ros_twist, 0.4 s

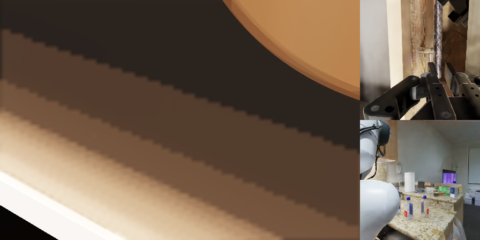R 168 288 -80, 41 -21 -89, -91 1 -42, 19. Camera -23 871 741, 40 -67 -63, -86 -51 0

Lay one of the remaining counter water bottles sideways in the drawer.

twist: {linear: {x: -0.005, y: 0.001, z: 0.129}, angular: {x: 0.03, y: 0.13, z: 0.01}}
gripper: {position: 0.019}
